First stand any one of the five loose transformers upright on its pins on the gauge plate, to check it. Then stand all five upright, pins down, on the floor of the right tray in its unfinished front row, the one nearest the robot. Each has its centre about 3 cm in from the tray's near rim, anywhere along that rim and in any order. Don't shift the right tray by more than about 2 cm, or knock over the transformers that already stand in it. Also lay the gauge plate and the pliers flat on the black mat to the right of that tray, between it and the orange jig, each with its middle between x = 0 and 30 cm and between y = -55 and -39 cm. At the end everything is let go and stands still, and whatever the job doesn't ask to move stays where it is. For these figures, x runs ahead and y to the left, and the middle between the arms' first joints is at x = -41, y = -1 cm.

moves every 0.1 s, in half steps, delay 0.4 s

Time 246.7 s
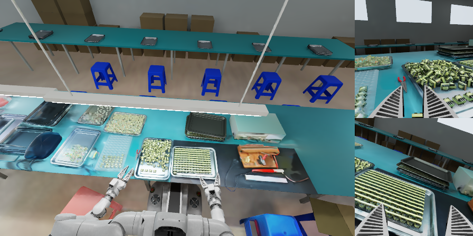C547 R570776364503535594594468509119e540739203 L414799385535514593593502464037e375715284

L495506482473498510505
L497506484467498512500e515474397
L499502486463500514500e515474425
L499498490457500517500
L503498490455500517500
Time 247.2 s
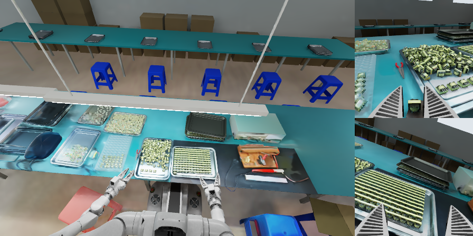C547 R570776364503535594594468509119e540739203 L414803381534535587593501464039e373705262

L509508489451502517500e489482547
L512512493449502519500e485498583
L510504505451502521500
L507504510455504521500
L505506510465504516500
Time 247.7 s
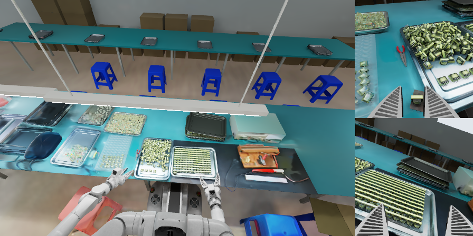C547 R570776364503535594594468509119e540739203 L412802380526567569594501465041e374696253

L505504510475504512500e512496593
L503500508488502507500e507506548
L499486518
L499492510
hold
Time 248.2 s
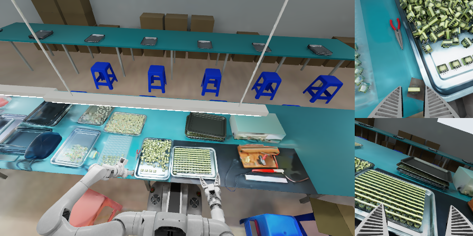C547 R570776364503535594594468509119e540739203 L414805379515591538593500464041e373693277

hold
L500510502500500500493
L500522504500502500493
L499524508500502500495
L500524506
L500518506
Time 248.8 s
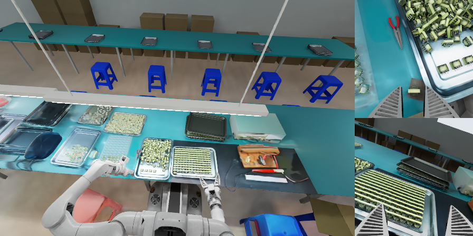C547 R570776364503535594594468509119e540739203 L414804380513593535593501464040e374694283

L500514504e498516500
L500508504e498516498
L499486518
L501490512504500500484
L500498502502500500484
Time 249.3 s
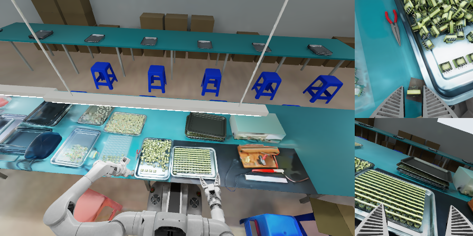C547 R570776364503535594594468509119e540739203 L414810380513593534593500463033e374695284

L498500502502500500492
L498500504500500500494
L498500504500500500494
L498500502500500500494
L500478500500500500504
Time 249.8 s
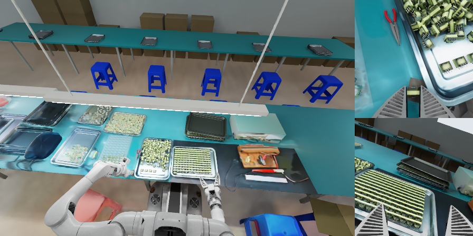C547 R570776364503535594594468509119e540739203 L414810380514593535593500463023e374697284

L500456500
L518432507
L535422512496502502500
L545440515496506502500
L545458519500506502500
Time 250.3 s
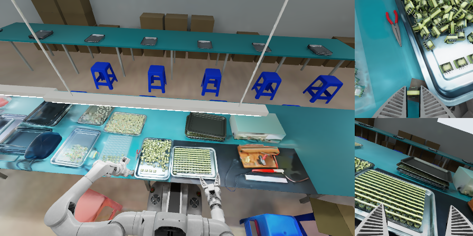C547 R570776364503535594594468509119e540739203 L414807381513593535593501463023e374696285

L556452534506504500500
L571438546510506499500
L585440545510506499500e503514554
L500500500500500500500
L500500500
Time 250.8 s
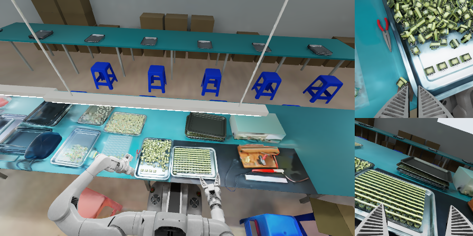C547 R570776364503535594594468509119e540739203 L422799379514595529592499461015e375697289

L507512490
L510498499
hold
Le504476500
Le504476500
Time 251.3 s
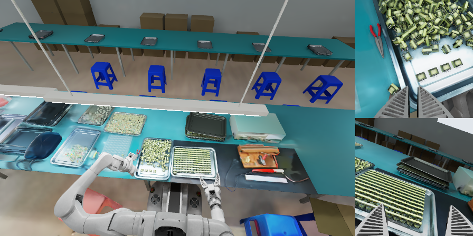C547 R570776364503535594594468509119e540739203 L428798380514595529592498461015e375703293

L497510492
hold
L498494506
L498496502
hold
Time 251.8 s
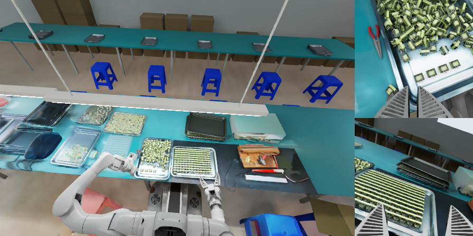C547 R570776364503535594594468509119e540739203 L429798380514595529592498461015e375699293

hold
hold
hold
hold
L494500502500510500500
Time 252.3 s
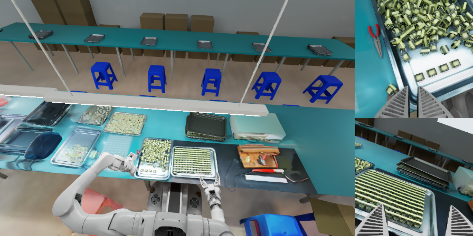C547 R570776364503535594594468509119e540739203 L429798380514595529592498461015e375699293

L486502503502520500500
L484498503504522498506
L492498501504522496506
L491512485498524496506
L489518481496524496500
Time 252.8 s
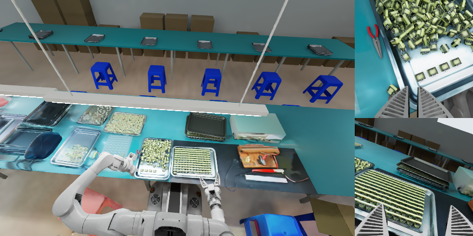C547 R570776364503535594594468509119e540739203 L427798381515595529590499456015e375699293

L485514487500526496505
L485514491502530496500
L483522487500536494507
L475528488500540494506
L469532492502546496500
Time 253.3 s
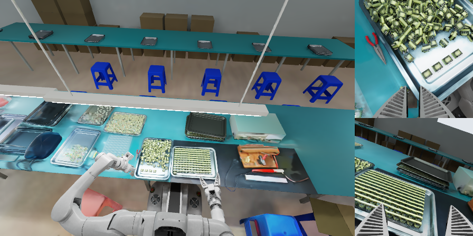C547 R570776364503535594594468509119e540739203 L421797383522593529580500439022e374702289

L470532498504548496500
L482538501502534496500
L493538508502520498500
L501520508502508498500e503506512
L503502508e498510500
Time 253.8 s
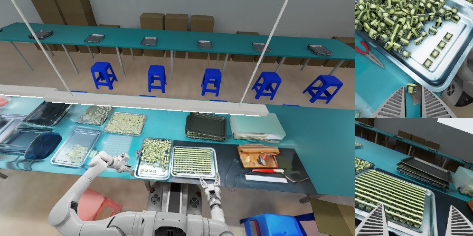C547 R570776364503535594594468509119e540739203 L415801383534591522554500416029e374702285

L503490512
L502494504
L502498502
hold
hold
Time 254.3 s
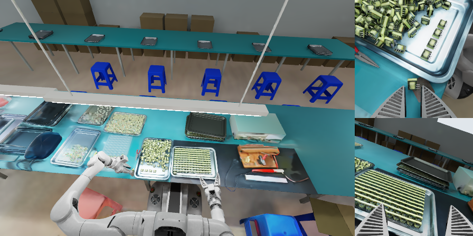C547 R570776364503535594594468509119e540739203 L413807384538591518543500410029e374702289

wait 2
L508510501
L512520503
L514520505
L512518507
L508514507e498516504
L506510508e498524500
L500500500500500500500
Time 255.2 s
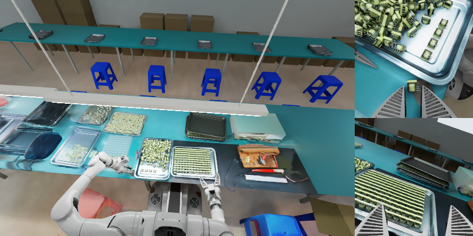C547 R570776364503535594594468509119e540739203 L414810384538591518543500410029e375702290

L500500500
L499506488
L498494498
hold
L498504496
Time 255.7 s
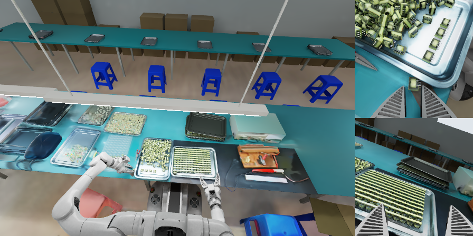C547 R570776364503535594594468509119e540739203 L415812384538591518543500410029e375703291

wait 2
L492498499498502506500
L486496499497506510500
L488494501497508514500
L488492505497510516500
L493488512497510516500
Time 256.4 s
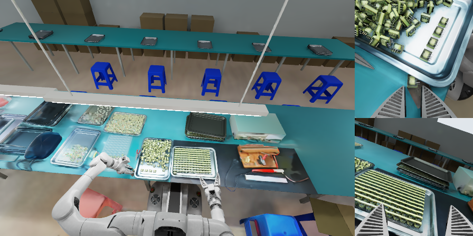C547 R570776364503535594594468509119e540739203 L414812384538591517543500410029e375703291

L493488518497510516500
L495490520497508518500
L495492522499508518500
L495494522501506516500e502536528
L501498522501506514500
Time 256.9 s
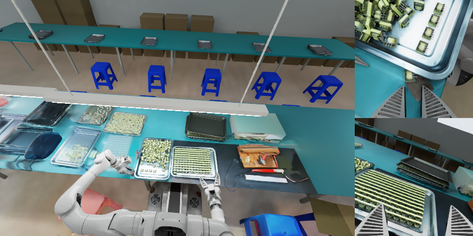C547 R570776364503535594594468509119e540739203 L413813382528595510535499406029e376702296

L501498520503502508500
L499496520
L499498516
L497500512
L497500510
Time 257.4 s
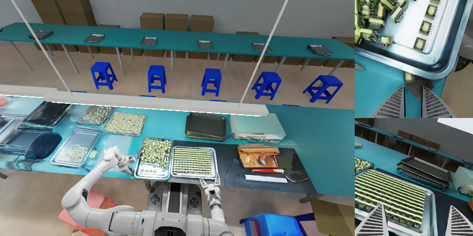C547 R570776364503535594594468509119e540739203 L413813382516599503528499404031e376708303

L497498508
L499498508
L498500506
L498500504
hold
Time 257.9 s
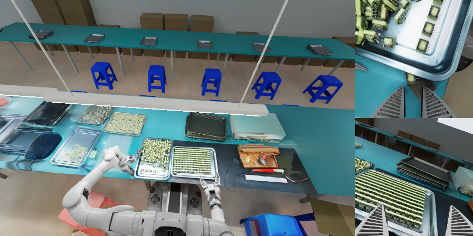C547 R570776364503535594594468509119e540739203 L413813384515599505528500404031e376708304

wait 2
L506500502
L512502505
L516502507
L519502509
L516502505e503496512
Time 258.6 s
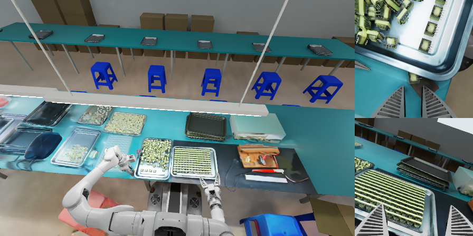C547 R570776364503535594594468509119e540739203 L412813385515599506529501404031e376708304

L500500500500500500500
L500500500
L503510492
L500504496
L502502496
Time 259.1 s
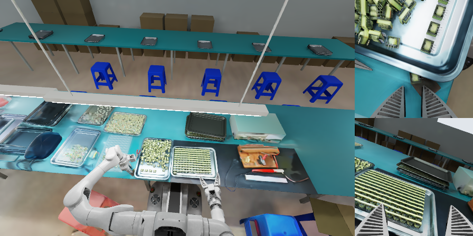C547 R570776364503535594594468509119e540739203 L412812387514599507530503405031e377709305

L502502496
L506500496498502502500
L510496493496504502500
L514496495
L518496497
L520498497
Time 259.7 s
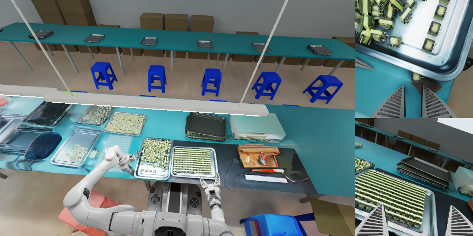C547 R570776364503535594594468509119e540739203 L412813386514599506529502404031e377709304

L518498497
L514498497
L512500497e503488510
L508500497e501488508
L508496499
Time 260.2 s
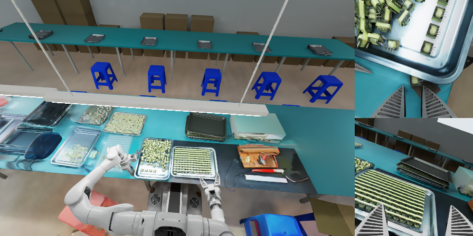C547 R570776364503535594594468509119e540739203 L414813386513599505528501404030e377709307

L508498497
L506500498
L506500498
L506500498
L506500498
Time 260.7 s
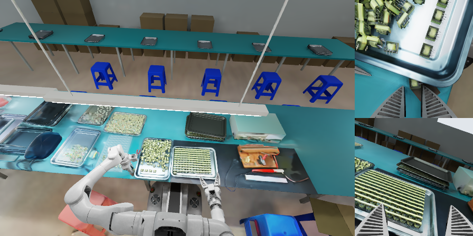C547 R570776364503535594594468509119e540739203 L415813386513599505528501404030e377708308

hold
hold
hold
hold
L500500498500500500481
L500500498500500500481
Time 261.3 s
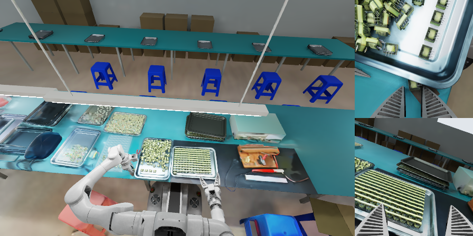C547 R570776364503535594594468509119e540739203 L415813386513599505528501404030e377708308

L498500500500500502491
L496500502500500502492
L496500502500500500492
hold
L492496505
L486494507
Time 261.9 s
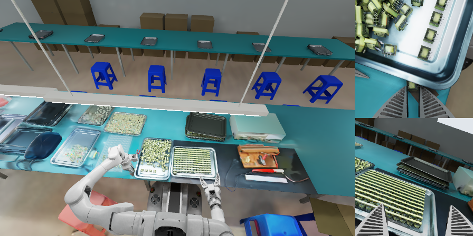C547 R570776364503535594594468509119e540739203 L416813385513599504528500404020e377708308

L477492512
L471494516
L469496520
L469498524
L476496530
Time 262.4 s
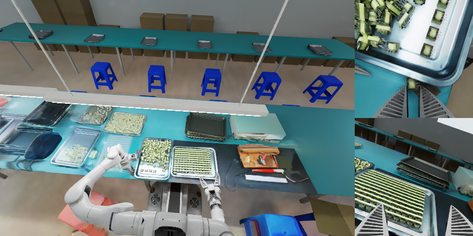C547 R570776364503535594594468509119e540739203 L414813386513599504528500404020e377708308

L478496533
L486498529
L491500523
L497502512
L498500506
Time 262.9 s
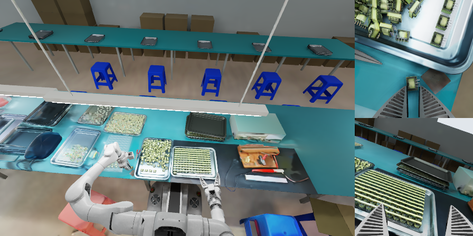C547 R570776364503535594594468509119e540739203 L407813390513599503528499404020e378707310

L498500504
L498500504
hold
hold
hold
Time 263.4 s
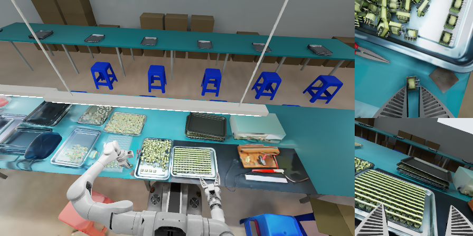C547 R570776364503535594594468509119e540739203 L406813393514599504528500404020e378707312

hold
hold
L500500500500500502514
L500500500500500502513
L502498500500500500510
hold
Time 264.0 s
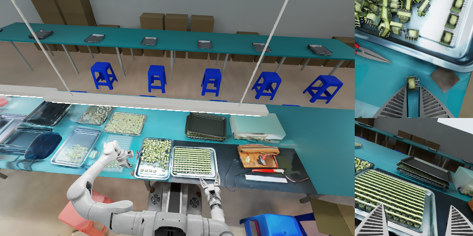C547 R570776364503535594594468509119e540739203 L406813394513599504528500404020e378707312

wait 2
L500478498
L500456498
L498454506500482504500
L497462514501466508500
L503476508497456508500
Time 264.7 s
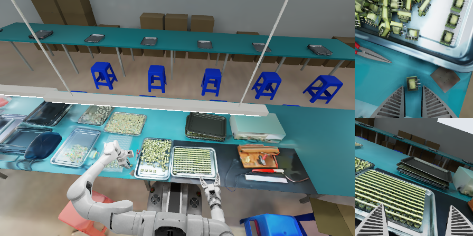C547 R570776364503535594594468509119e540739203 L406813393513599504528500404032e379707312

L505478510495452510500
L505478514497456508500
L507474520498462506500
L505484512498468506500
L505486512498472504500
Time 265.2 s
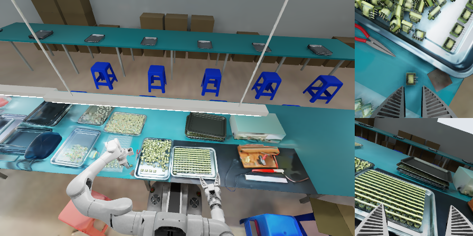C547 R570776364503535594594468509119e540739203 L406808391507600501550498413032e379702316

L505486508498474504500
L500466528505472510500e543364543
L498452538507466512500e549374543
L494452532505458512500e555390543
L492456531503450512500e557408540
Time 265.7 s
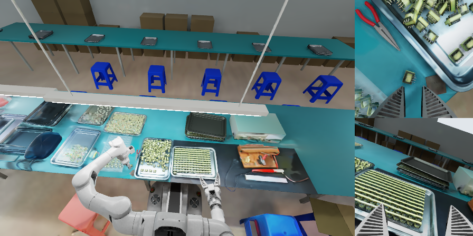C547 R570776364503535594594468509119e540739203 L407809389504600495571494430032e384697325

L494460528503446512500e557430540
L496470524501442512505e550452537
L499478522501438512505e546466533
L499488516501434510500e538474528
L499494514501430508500e531476520
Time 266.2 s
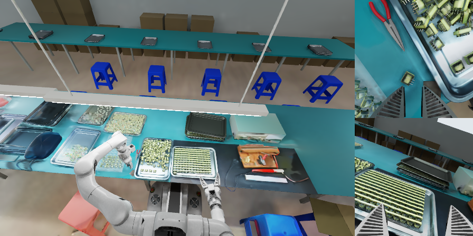C547 R570776364503535594594468509119e540739203 L409807390501600493585496448032e392680333

L497496516505426508500e514480505
L493498518506426508500
L493500514508432505500
L497502512512444503500
L503504508512460501500
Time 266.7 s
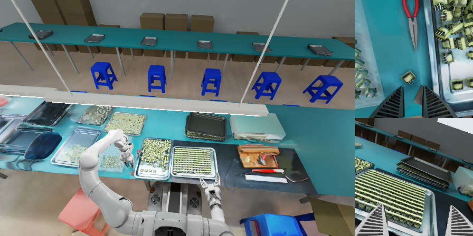C547 R570776364503535594594468509119e540739203 L412806390500600492599499486035e398674338

L502504506508472501500
L502500504504486500500e495494490
hold
L504498504
L506498504
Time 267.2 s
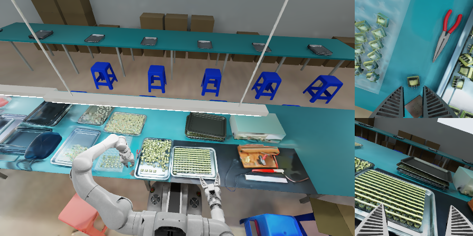C547 R570776364503535594594468509119e540739203 L411807392498600499594502533035e394672333

L504500502
hold
hold
hold
hold
L502510500500494500500
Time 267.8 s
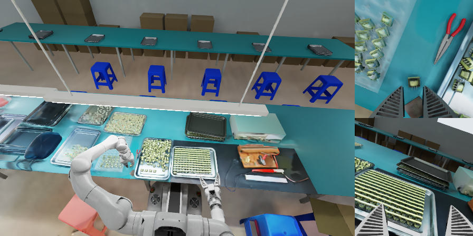C547 R570776364503535594594468509119e540739203 L411807392498600500593502537035e393672331

L502520498500490500500
L500528494500494500500
L498528494
L496526496
L494520498
L492510501
L492504501
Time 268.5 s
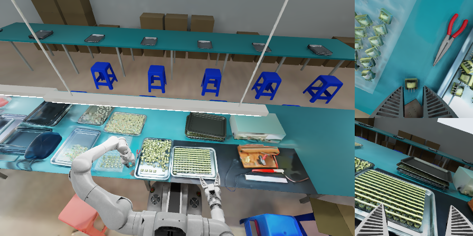C547 R570776364503535594594468509119e540739203 L412810393499600500591501541035e393673332

L492502503
L492502503
L492502503
L494502500
L496502500500498500481
